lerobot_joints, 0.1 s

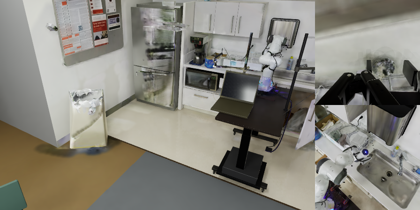R joints -6 40 13 -107 28 151 -98, 649 119 20, 9 36 -93, -97 24 0, 52. Camera -3036 -241 1180, 76 45 -46, 51 -86 0
{"j1.pos": -6.0, "j2.pos": 40.1, "j3.pos": 13.3, "j4.pos": -107.4, "j5.pos": 27.8, "j6.pos": 151.4, "j7.pos": -97.8, "grip.pos": 59}

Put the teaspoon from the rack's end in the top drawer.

{"j1.pos": -6.1, "j2.pos": 41.0, "j3.pos": 13.6, "j4.pos": -106.8, "j5.pos": 28.0, "j6.pos": 152.3, "j7.pos": -97.2, "grip.pos": 59}
